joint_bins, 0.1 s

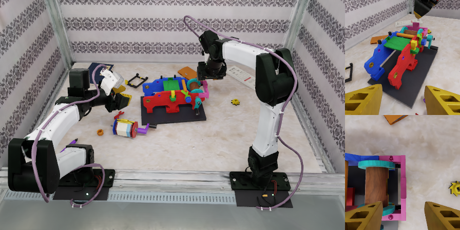R joints 26 97 82 -45 9 16, 391 -140 159, 50 7 -86, 13 -99 0, 42. L joints -4 38 25 -12 45 26, 233 172 198, 60 -74 -31, -79 -59 -14, 41. Camera -534 -14 820, 73 2 -69, 2 -100 0

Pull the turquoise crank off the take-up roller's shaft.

128 128 128 128 128 128 116 106 128 125 133 100 123 116
